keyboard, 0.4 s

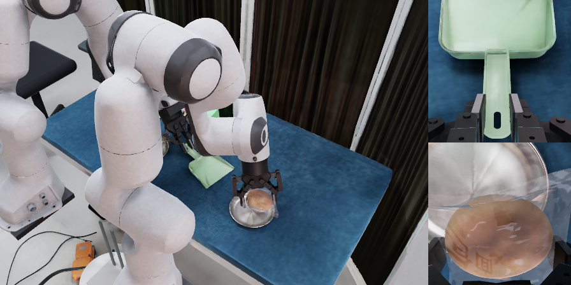R 128 950 738, 13 94 -33, 99 -12 5, 79. L -97 979 1007, 42 80 -43, -72 1 -69, 18. Camera 1016, 0 69 72, 100 0 0

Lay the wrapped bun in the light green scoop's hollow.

R> f1 L> x18
